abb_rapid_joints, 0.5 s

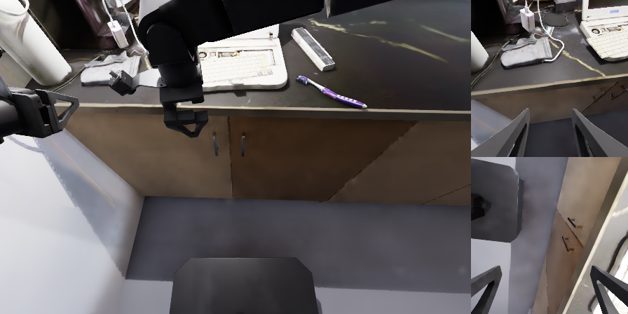R joints -96 -3 109 -83 -91 14 70, 503 114 97, 5 0 -100, 99 16 5, 99. L joints -1 -36 18 122 45 -3 -67, 507 353 124, 83 -15 -54, -18 -98 1, 47. Torso joints 60. Base. Camera 218 26 407, 50 0 -86, -1 -100 -1
T_ROB_R: MoveAbsJ [-96.2,-2.5,109.4,-83.2,-90.7,14.3,70.4], vmax, fine, tool0;
T_ROB_R: g_MoveTo 98.8;
T_ROB_L: MoveAbsJ [-1.3,-36.0,18.0,121.8,45.4,-2.6,-66.6], vmax, fine, tool0;
T_ROB_L: g_MoveTo 47.5;
Set_torso [60.0];
Set_base [0.0,0.0,0.0];

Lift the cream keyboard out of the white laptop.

T_ROB_L: g_MoveTo 47.9;
Set_base [25.5,-3.9,0.0];
